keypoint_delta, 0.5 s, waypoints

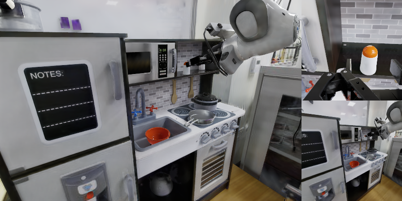R 188 65 680, -54 30 79, 83 1 56, 65. Camera 325, -1 32 95, 100 4 0

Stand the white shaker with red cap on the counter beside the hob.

R481518533517502512489501491
